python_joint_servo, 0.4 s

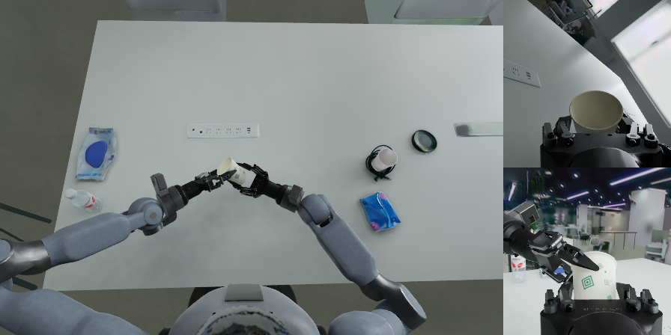R joints -53 53 -2 104 30 -2 -28, 462 35 168, 46 88 -11, 89 -46 3, 62. L joints -18 -24 87 -113 -121 -10 14, 467 45 173, 54 -80 -27, -38 -52 77, 68. Camera 146 -2 1090, 34 -3 -94, -1 -100 3
right.servo_j([-0.921, 0.926, -0.033, 1.818, 0.519, -0.040, -0.493])
right.gripper.move(0.062)
left.servo_j([-0.310, -0.417, 1.521, -1.974, -2.106, -0.179, 0.249])
left.gripper.move(0.068)

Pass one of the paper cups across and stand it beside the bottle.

right.gripper.move(0.061)
left.servo_j([-0.311, -0.417, 1.520, -1.975, -2.106, -0.178, 0.248])
left.gripper.move(0.061)
